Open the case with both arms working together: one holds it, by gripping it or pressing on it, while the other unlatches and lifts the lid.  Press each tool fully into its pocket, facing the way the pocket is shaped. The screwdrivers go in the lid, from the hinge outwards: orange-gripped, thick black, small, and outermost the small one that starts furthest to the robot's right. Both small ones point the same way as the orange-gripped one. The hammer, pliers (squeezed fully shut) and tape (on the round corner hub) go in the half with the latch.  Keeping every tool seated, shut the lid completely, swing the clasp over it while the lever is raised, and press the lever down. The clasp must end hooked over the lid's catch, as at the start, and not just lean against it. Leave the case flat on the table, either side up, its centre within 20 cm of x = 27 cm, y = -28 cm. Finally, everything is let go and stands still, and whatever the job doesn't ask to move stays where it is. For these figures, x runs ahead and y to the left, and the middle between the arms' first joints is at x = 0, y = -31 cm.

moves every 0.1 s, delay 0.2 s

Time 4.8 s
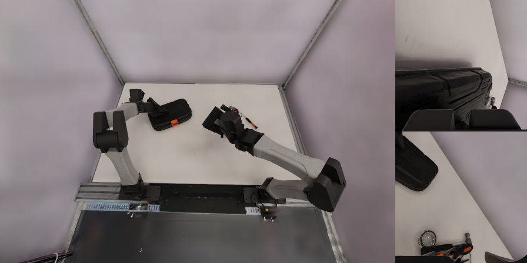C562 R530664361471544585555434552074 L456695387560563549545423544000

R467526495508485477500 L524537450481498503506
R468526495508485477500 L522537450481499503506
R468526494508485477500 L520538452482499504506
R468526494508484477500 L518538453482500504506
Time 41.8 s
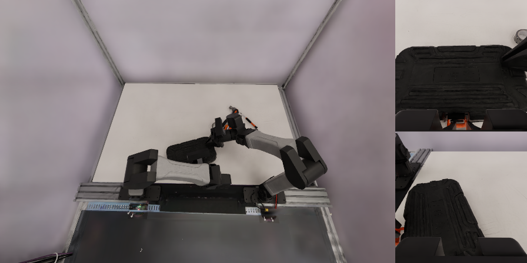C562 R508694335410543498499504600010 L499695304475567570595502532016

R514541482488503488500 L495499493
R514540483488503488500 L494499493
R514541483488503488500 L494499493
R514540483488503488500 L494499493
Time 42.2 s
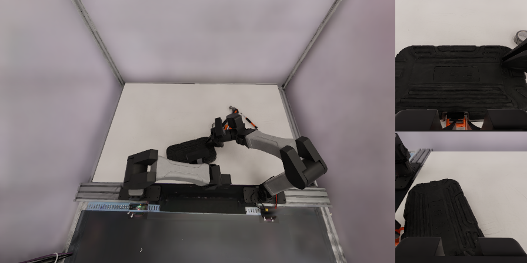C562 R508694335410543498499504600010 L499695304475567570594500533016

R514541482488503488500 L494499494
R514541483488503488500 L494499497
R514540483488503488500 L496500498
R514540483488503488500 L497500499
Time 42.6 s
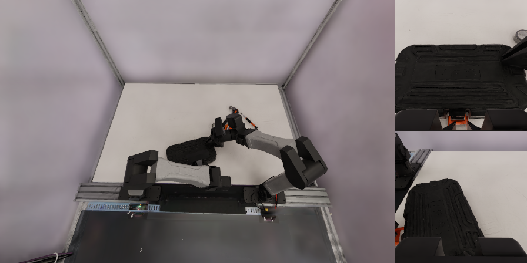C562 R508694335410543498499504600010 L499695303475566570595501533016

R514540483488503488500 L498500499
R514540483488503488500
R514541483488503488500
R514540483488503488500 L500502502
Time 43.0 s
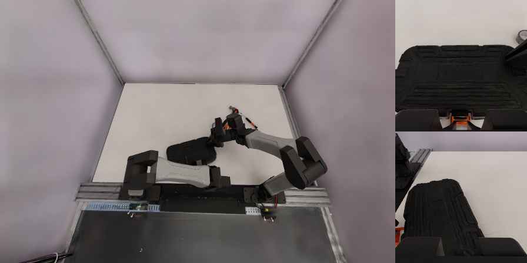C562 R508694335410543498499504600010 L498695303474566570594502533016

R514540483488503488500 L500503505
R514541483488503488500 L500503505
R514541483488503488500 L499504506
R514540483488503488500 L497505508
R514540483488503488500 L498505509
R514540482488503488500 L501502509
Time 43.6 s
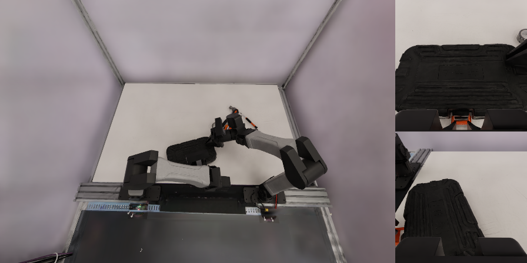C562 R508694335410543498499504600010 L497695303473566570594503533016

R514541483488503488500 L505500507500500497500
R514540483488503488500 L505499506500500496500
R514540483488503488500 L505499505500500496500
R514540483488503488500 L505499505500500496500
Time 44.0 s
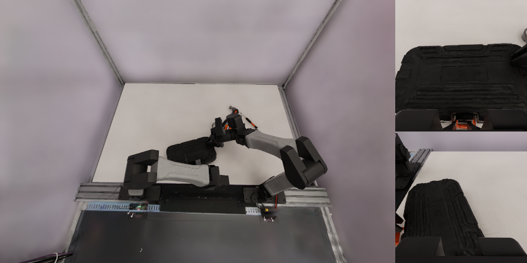C562 R508694335410543498499504600010 L496696304472566570594506533016

R514541483488503488500 L504499504500500497500
R514541483488503488500 L503498503
R514540483488503488500 L502499502
R514540483488503488500
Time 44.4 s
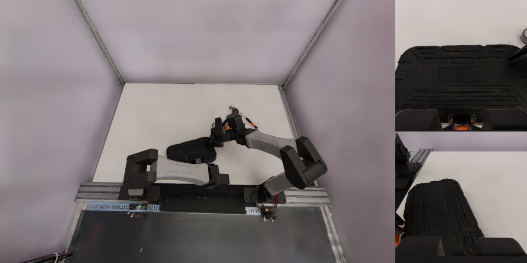C562 R508694335410543498499504600010 L497697305473567569594504533016

R514540483488503488500
R514540483488503488500
R514540483488503488500 L498499500
R514540483488503488500 L497499500
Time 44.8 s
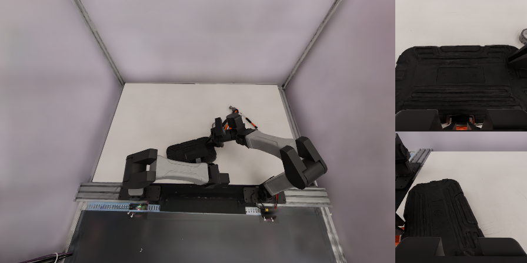C562 R508694335410543498499504600010 L497697305474567569594503533016

R514540483488503488500 L498499500500500500508
R514540483488503488500 L499500500500500500508
R514541483488503488500
R514541483488503488500
R514540483488503488500
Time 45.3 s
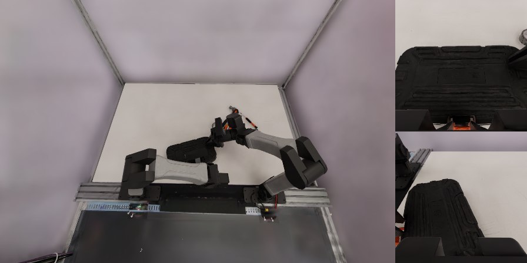C562 R508694335410543498499504600010 L497696305474567569594503533024

R514540483488503488500
R514541483488503488500
R514540483488503488500 L500500500500500500508
R514540483488503488500 L500500500500500500508
R514540483488503488500
R514540483488503488500
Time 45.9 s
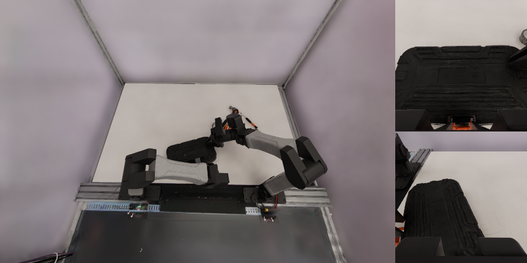C562 R508694335410543498499504600010 L497696305474567569594503533029

R514541483488503488500
R514541483488503488500
R514540483488503488500
R514540483488503488500
R514540483488503488500
R514541482488503488500
R514540482488503488500
R514540483488503488500
R514541483488503488500
R514540483488503488500
R514540483488503488500 L501503498
R514541483488503488500 L502506497
R514540483488503488500 L502507497500500499500
R514540483488503488500 L501509498
R514540483488503488500 L499511498500500501500
R514540483488503488500 L500509498
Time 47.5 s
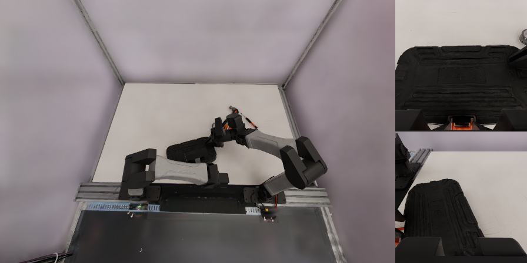C562 R508694335410543498499504600010 L497697305474567569594503533031

R514541482488503488500 L500507500
R514540483488503488500 L499506502
R514541483488503488500 L499506501
R514540483488503488500 L499505501
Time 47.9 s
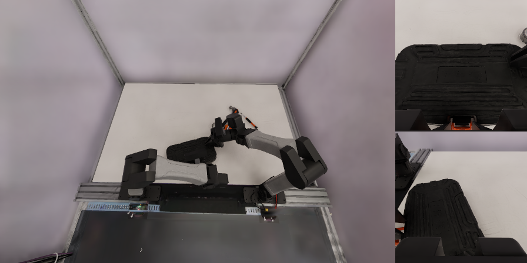C562 R508694335410543498499504600010 L497698305474567569594502533031

R514540483488503488500 L499504500
R514540483488503488500 L499504500
R514541483488503488500 L499504500
R514540483488503488500 L499503500
R514540483488503488500 L499503500
R514541483488503488500 L499503500
R514541483488503488500 L499503500
R514540483488503488500 L499503500
R514540483488503488500 L500503500
R514540483488503488500 L500503500
R514540483488503488500
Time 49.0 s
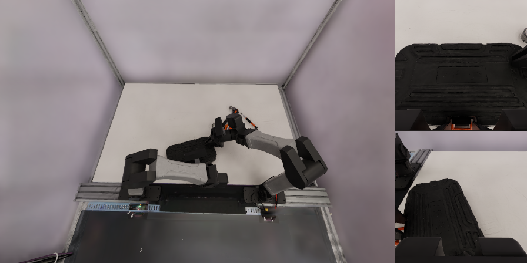C562 R508694335410543498499504600010 L496699305474567569594502533031

R514540483488503488500
R514541483488503488500
R514541483488503488500
R514540483488503488500 L499499503501500500500
R514541483488503488500 L498498505502500500500
R514540483488503488500 L496497507503500501500
R514540483488503488500 L495496509503500502500
R514541482488503488500 L495496508503500501469
R514540483488503488500 L496496507503501501469
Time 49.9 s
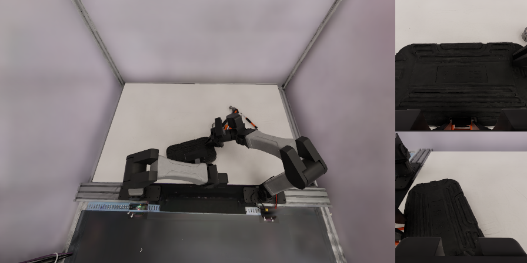C562 R508694335410543498499504600010 L496699306474567569594503533031

R515540482488503488500 L497496505503501501477
R515540482488503488500 L497496505503501501477
R515541482487503488500 L496496505503501501477
R515541482487503488500 L497496505503501501490
R514540482488503488500 L497496505503501501490
R515540482487503488500 L497496505503501501490
R515541482487503488500 L497496505503501501490
R514541482487503488500 L497496505503501501490
R514540482488503488500 L497496505503501501490
R515540482488503488500 L497496505503501501490
R515541482487503488500 L497496505503501501490
R512527488490503492500 L497493503501501501507
R510514494493503495500 L497490501500501501500
R509512495493503495500 L496483502
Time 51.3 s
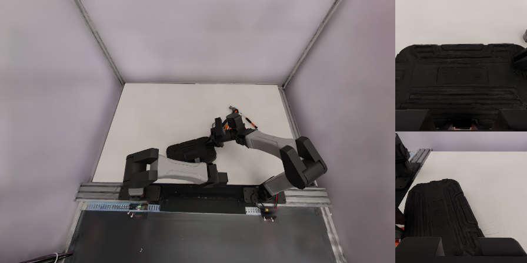C562 R508694335410543498499504600010 L496699306473567569594503534024

R507510497493503495500 L495476503500502502500
R505508498493502495500 L494469505
R503505500494502495500 L493462507500502501500
R501504503494502495500 L492458510
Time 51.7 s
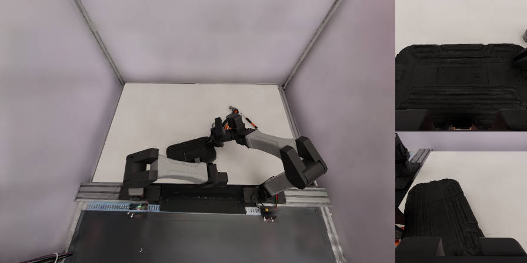C562 R508694335410543498500504600010 L496699306473567569594504533025

R499503506496502496500 L491454512502502499500
R498503505496501497500 L489455512503502499500
R497504503496500498500 L488458511504502499500
R498500498496497499500 L488464509504502500500
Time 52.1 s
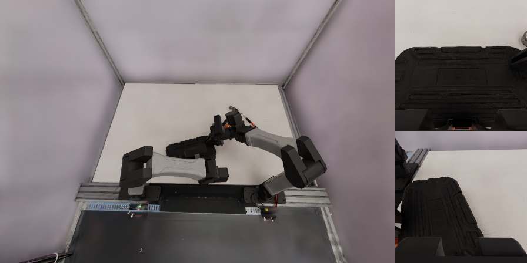C562 R508693337411545498501505600010 L496694308474569567594504533025

R499495494496495500500 L488469507504502501500
R507488493498493500500 L488472505504502501500
R514480493499492502500 L487474505504502501500
R524479487501492503500 L486475504504502501500
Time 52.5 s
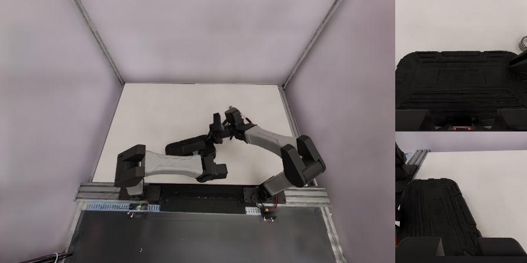C562 R507691338411546497500506600010 L495691309475570567594502533024

R533478482502494504500 L486476504504502502500
R536479475504494505500 L485479503504503503500
R538480481506497506500 L485480503504503503500
R539484487506500506500 L484481503504503503500
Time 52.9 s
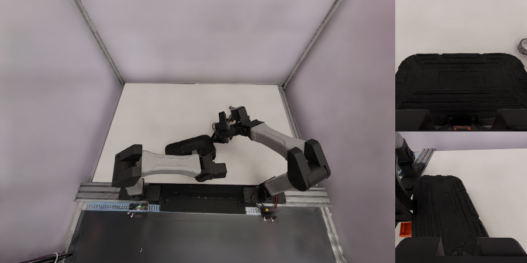C562 R515686336411546495497506600010 L495689309476570567594501533024

R533487494506502505500 L484481503504503503500
R515500491505500505500 L484482503504503503500
R499515485503497504500 L485483503504503503500
R490525483502495504500 L485483503504503503500
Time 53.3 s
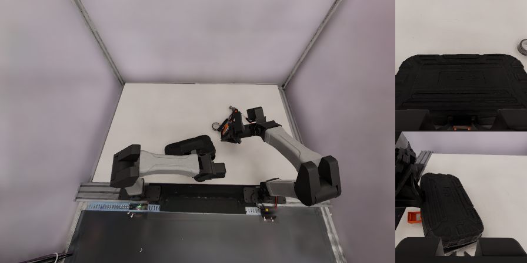C562 R528681335410544502502500600010 L494689309476570567594501533025

R487523489504496505500 L486483503504503503500
R488511498506497505500 L487483503504503503500
R490506500506498505500 L487484503504503503500
R492504500505498504500 L487484503504503503500
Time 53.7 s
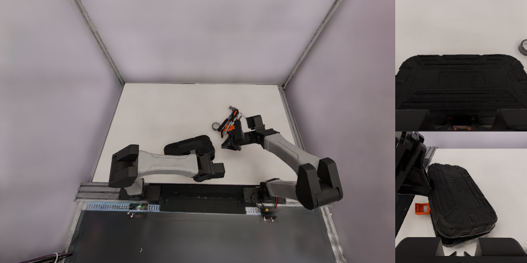C562 R528690329410544499501503600010 L493689309476570567595501533025

R493507496502498503500 L489485502504502503500
R494508495501498502500 L491490502503501503500
R495507496 L495495501502501503500
R495507496501498502500 L497498500
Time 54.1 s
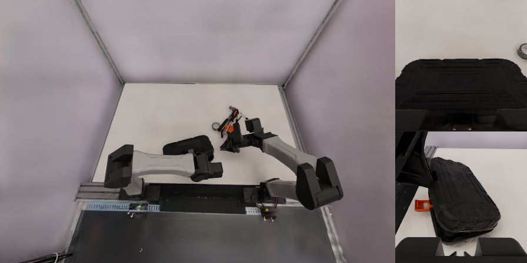C562 R527693327410543499500503600010 L491685310477569569595501531024

R496508496
R496508496500499501500
R496508496
R496505498
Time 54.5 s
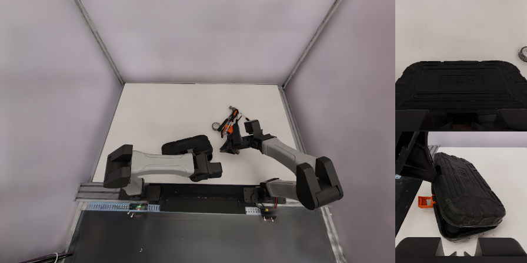C562 R527695326410543498499504600010 L490685310476567570595502531024

R496504500 L501500498
R497503502 L501500499
R497503502
R497503501 L502500499
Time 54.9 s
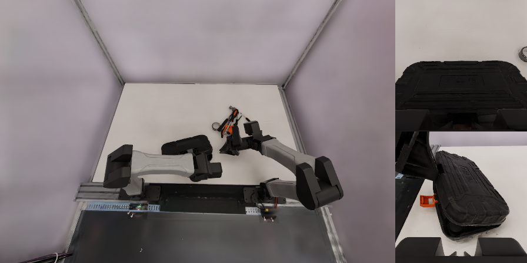C562 R526696325410543497499505600010 L490684310476567571595502531024

R497503501 L502500499
R498503501 L502500499
R499501501 L502500499
L502500499
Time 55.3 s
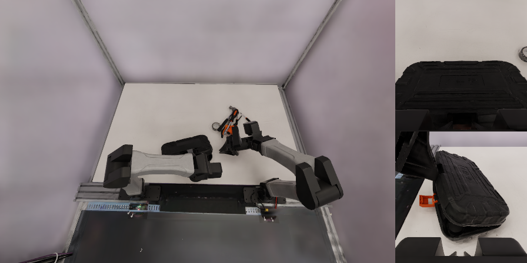C562 R526696325410543497499504600010 L490684310476567571595503531024

hold
L502500499
L502501499
L502501499
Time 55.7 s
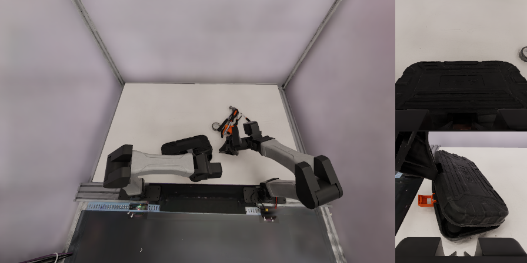C562 R526696325409542498499503600010 L489684310475566571595503530024

L502501499
L502501499
L502501499
L502501499
L502501500
hold
L502501500
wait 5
R490499503501501501500
R480498506501503502500
R473499505502503503500
R471500507503503503500
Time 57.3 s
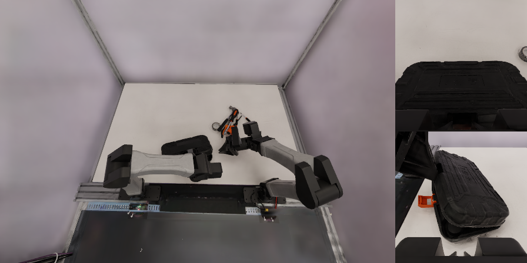C562 R524696324409542497498504600010 L490684310476567570595503531024

R472502507504503503500
R472502506505501503500
R479509505504502502500
R486515505502502500500
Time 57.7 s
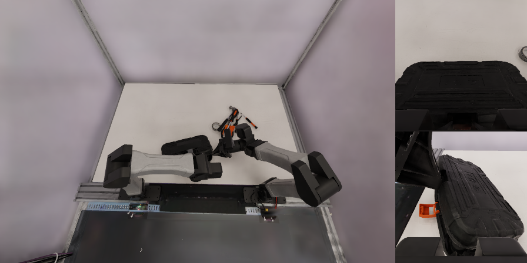C562 R516698322409540494496504600010 L490684310475567570595503531025

R492516505501502500500 L502501500
R496515505501502499500 L502501500
R502516503499504497500 L502501500
R506518500497504495500
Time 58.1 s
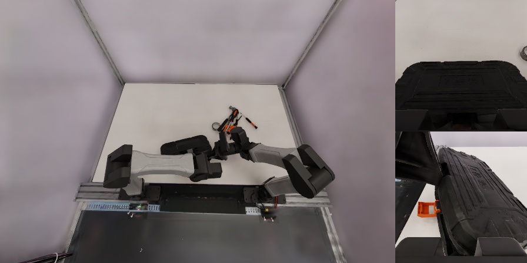C562 R512703320409541493495506600010 L489684310475567570595504531025

R507519499496504494500
R510522496495504492500
R512525493493504491500
R514527491492505489500
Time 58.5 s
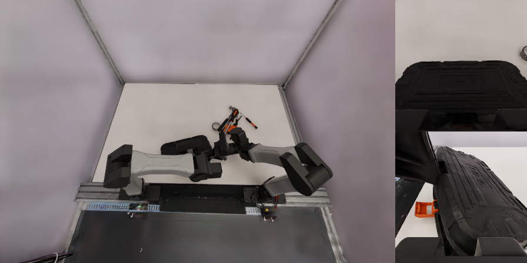C562 R512704321409540494496505600010 L489684310475567570595504531025

R515529490491505489500
R517531489491505488500
R518533488490506487500
R520535487489506486500
R521537486488506485500
R521537486488506485500
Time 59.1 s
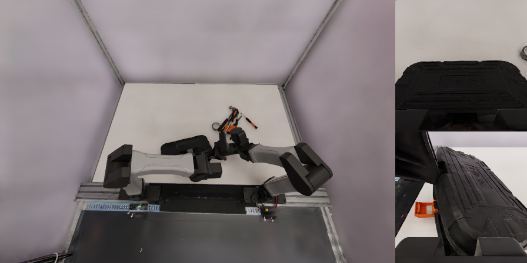C562 R512704321409540494496505600010 L489684310475567570595504531025

R521537486488506485500
R521537486488506485500
R521537486488506485500
R521537486488506485500
R521537486488506485500
R521537486488506485500
R521537486488506485500
R521537486488506485500 L498491505502500501500
R521537486488506485500 L495480509505501502500
R521537486488506485500 L495473515507501503500
R521537486488506485500 L494466521510502504500
R521537486488506485500 L493462527511502504500
R521536486488506485500 L491462531511503505500
R520536486488505485500 L491460537511502503500
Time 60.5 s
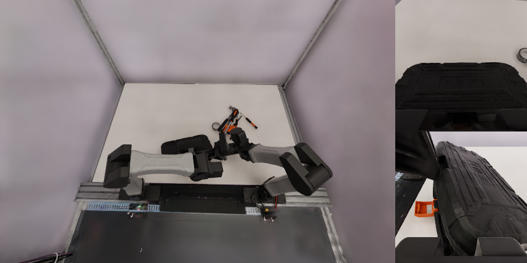C562 R512704321409540494496505600010 L490681311475565572596505528025

R520536485488505485500 L490459542511502502500
R521536484488505485500 L489458547511500499500
R521536484487505485500 L489460550511500497500
R521536483487505485500 L489466549510499497500
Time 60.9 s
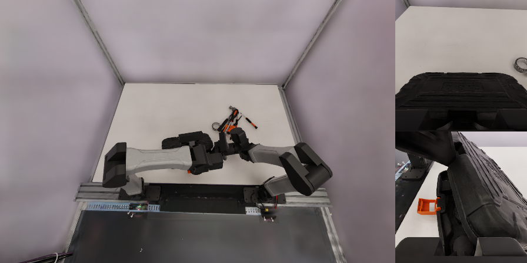C562 R512704321409540495497504600010 L489675318476562575597508525025

R521536483487505485500 L490472545510498497500
R521536483487505485500 L493479535509498497500
R521536482487505485500 L492486529507497497507
R521536482487505485500 L491491526505497497500
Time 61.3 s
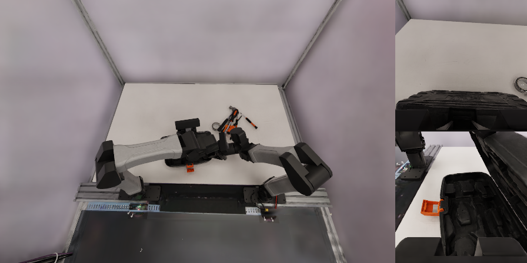C562 R512704322409540496497504600010 L486668330476558578597507524025

R521536483487505485500 L491494523504496496500
R521536483487505485500 L491497519503496496500
R521536482487505485500 L490500514501496497500
R521536483487505485500 L488502511500496498500
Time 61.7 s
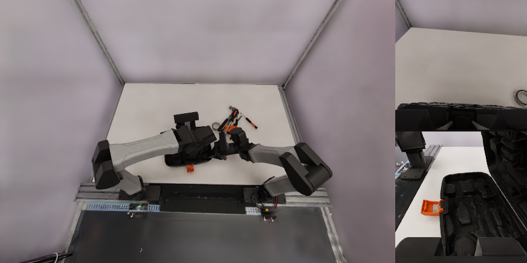C562 R512704322409540496497504600010 L485666337476554581597505525025

R521536483487505485500 L487504510499496498500
R521536482487505485500 L486506509499496498500
R521536483487505485500 L485506507498496498500
R521536483487505485500 L486507504498496499500
